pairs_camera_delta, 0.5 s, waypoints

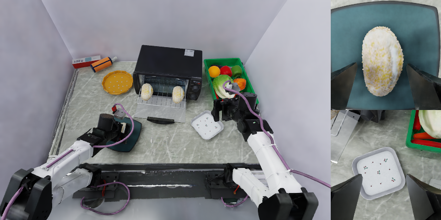R 259 1 803, -24 -37 90, 96 -22 16, 74. L -236 118 875, 19 -16 97, 95 29 -14, 85. Camera 855, 2 -51 -86

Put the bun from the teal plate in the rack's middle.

R: position x=+0 y=+0 z=+0 grip=+1 | L: position x=+2 y=-3 z=+8 rotation rx=+1.6 ry=+0.6 rz=-0.2 grip=+1
